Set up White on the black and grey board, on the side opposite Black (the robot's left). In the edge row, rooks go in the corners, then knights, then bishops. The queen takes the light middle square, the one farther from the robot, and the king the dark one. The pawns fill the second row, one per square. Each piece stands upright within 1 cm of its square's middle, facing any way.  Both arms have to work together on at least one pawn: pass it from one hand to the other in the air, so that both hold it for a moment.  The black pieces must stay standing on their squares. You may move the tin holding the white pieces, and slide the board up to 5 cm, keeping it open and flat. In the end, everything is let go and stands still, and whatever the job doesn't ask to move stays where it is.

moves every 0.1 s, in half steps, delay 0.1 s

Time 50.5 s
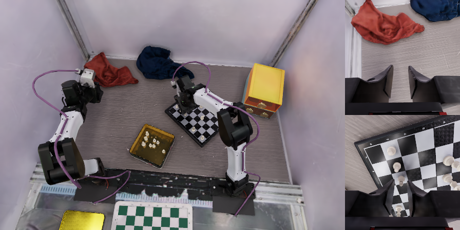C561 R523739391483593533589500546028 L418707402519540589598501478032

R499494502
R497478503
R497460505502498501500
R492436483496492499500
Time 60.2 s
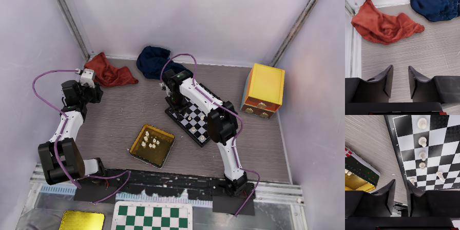C561 R514728375495600505584501554024 L418707402519540589598501478032

R374470422521492514500
R375486432523494516500
R375500434523494516500
R406524455519496513500
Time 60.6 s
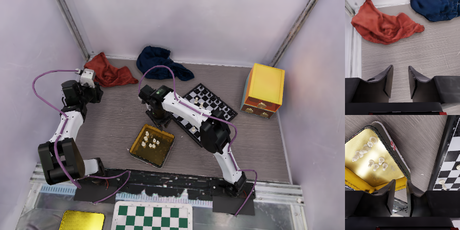C561 R493727359491599509578501563024 L418707402519540589598501478032

R435544479516500510500
R472552503511506505500
R491546520510508503500
R494534523508508502500
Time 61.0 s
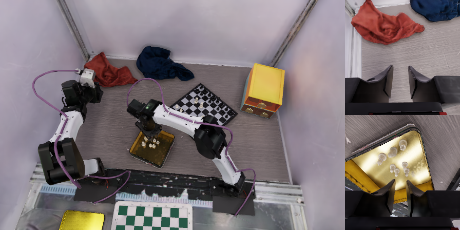C561 R483733351487598512574502567024 L418707402519540589598501478032

R497532520506506502500
R501524519506506502500
R502518517506506500500
R502510517506506500500
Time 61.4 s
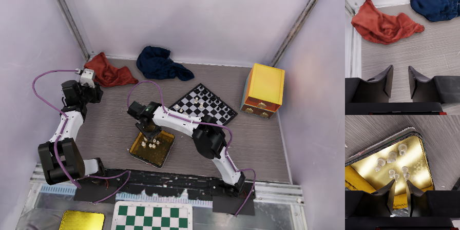C561 R483736351486598513575502566024 L418707402519540589598501478032

R499506518506506502500
R502506517506504502500
R502506517504504499500
R502504515504504499500
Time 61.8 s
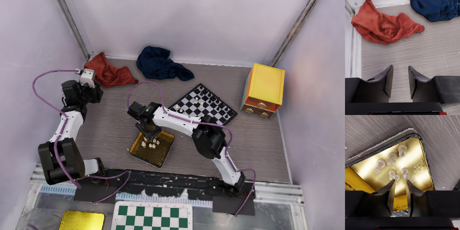C561 R483737352486598514575501566024 L418707402519540589598501478032

R503502513
R499500510
R498498506
hold
